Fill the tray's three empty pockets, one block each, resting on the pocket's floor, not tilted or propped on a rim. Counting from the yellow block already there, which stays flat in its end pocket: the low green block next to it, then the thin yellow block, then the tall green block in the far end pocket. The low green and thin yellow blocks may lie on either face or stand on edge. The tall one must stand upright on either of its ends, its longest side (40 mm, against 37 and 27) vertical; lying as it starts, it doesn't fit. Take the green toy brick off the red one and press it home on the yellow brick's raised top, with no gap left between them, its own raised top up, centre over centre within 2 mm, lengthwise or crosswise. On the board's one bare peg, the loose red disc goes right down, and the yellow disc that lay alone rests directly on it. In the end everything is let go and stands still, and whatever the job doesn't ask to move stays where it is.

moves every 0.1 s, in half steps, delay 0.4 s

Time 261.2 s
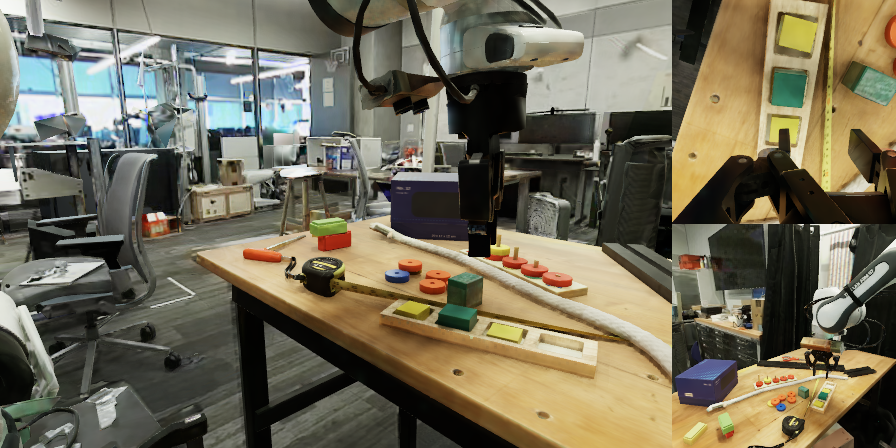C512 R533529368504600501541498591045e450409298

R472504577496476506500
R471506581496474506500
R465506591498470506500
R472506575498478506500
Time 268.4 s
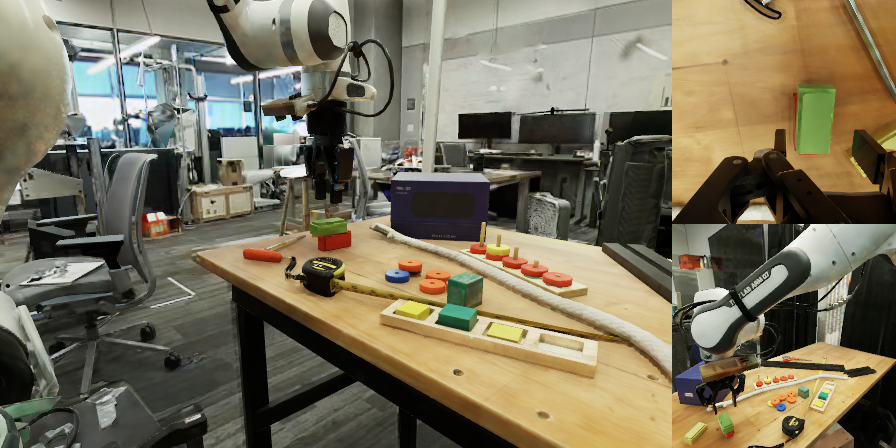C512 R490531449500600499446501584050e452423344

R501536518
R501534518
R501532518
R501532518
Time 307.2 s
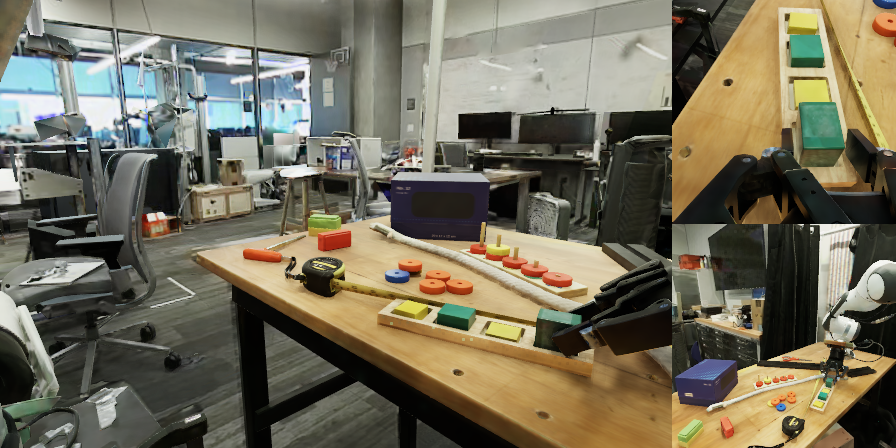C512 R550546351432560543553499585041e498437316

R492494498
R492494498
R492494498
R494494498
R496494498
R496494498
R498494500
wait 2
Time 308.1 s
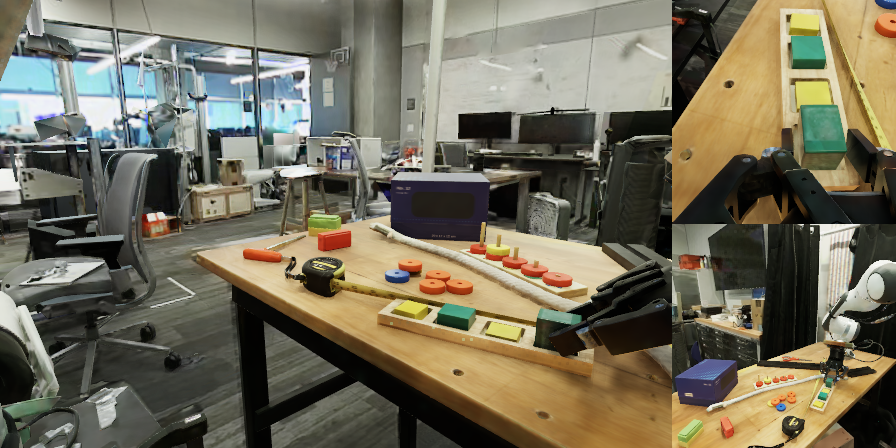C512 R549546351432560542553500585041e498436316

hold
hold
hold
R500480500
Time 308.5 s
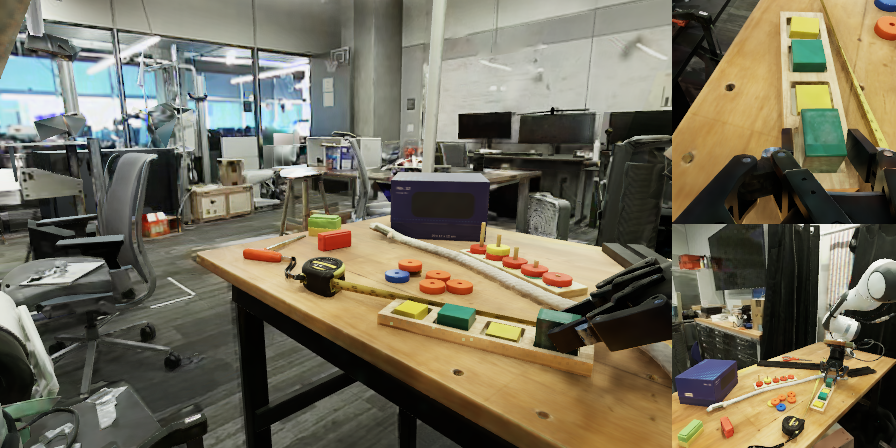C512 R549545351432560542553500585041e497436316

R500460500
R502428498
R504402498
R506386498
R508380496
R508416496
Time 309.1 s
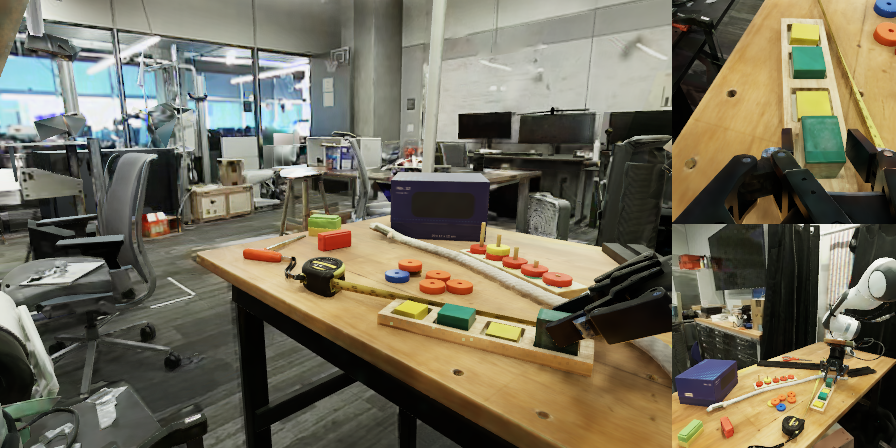C512 R548542351431559542552501585041e496434315

R510454494
R510486494
R508504496
R508508496
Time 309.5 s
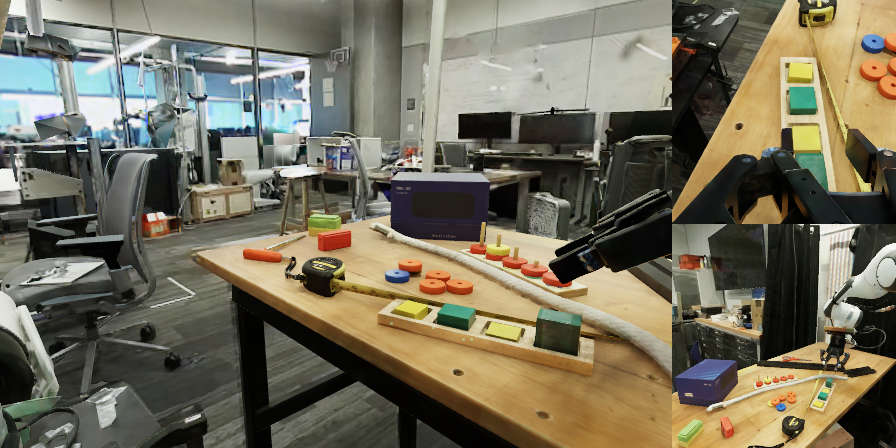C512 R548527352431559542552500585041e491429313

R510508496
R510508496
R510506496
R510502500
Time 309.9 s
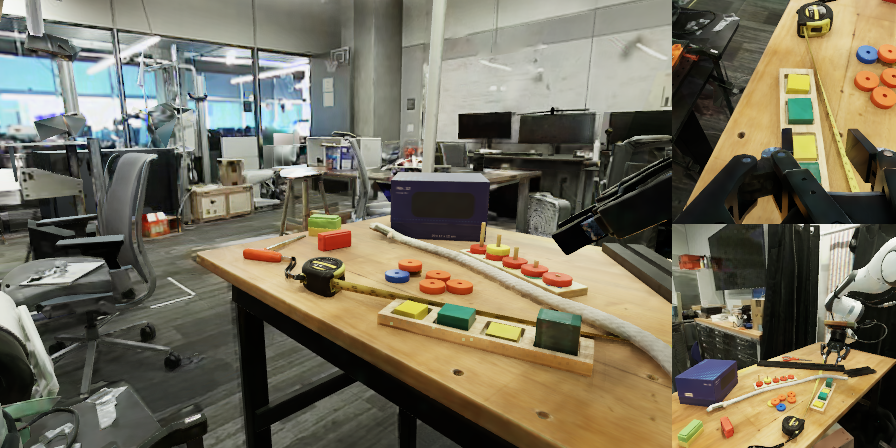C512 R548522352432560542553500585041e489427312

R508498502
R506496504
R504498504
hold
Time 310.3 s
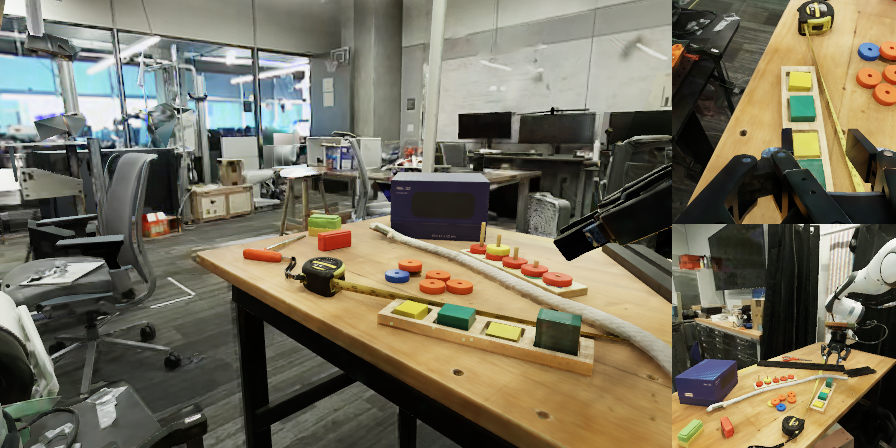C512 R548523351432560542553501585041e490427312

hold
hold
hold
hold
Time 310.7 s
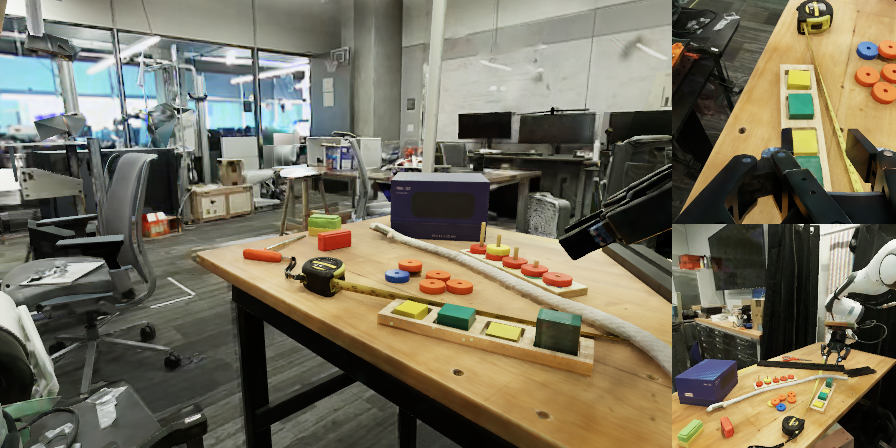C512 R549523351432560542553501585041e490428312

hold
hold
hold
hold
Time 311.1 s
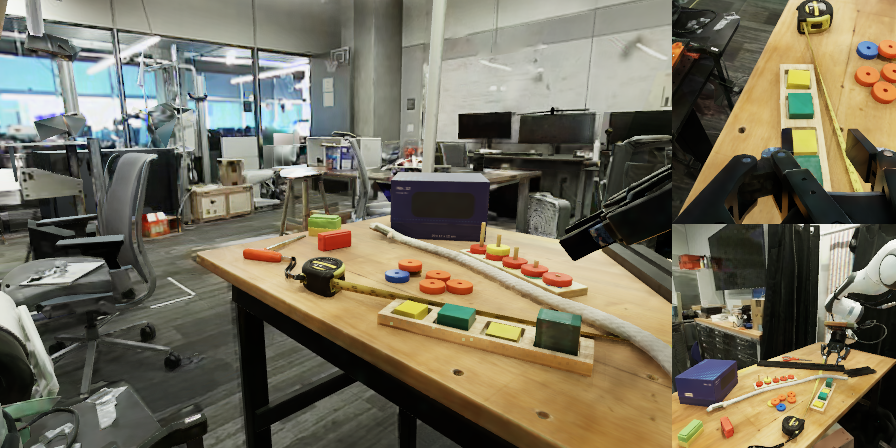C512 R549523351432560542553501585041e490428312

hold
hold
hold
hold
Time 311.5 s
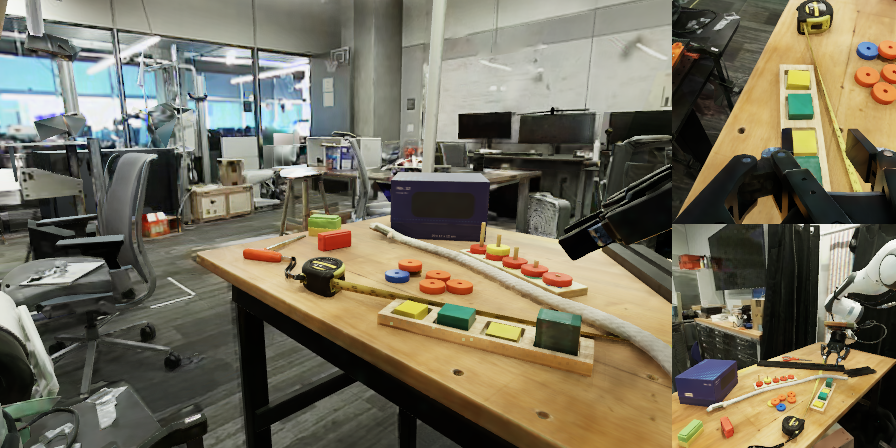C512 R549523351432560542552501585041e490428312

hold
hold
hold
hold
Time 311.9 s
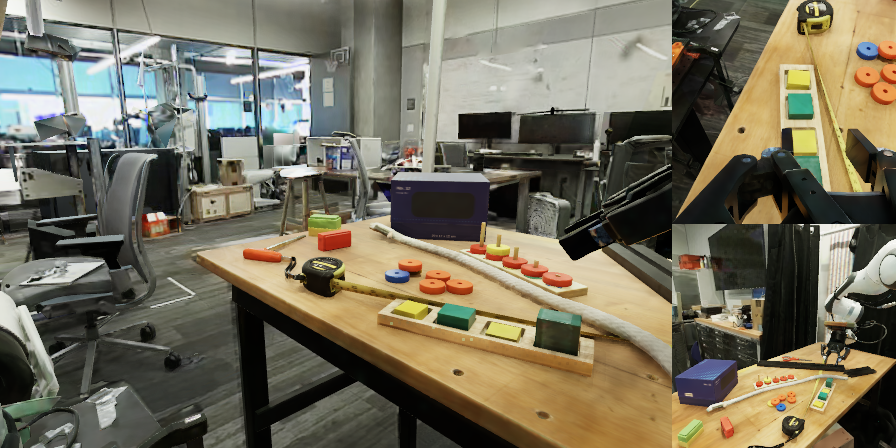C512 R549523351432560542552500585041e490428312

done
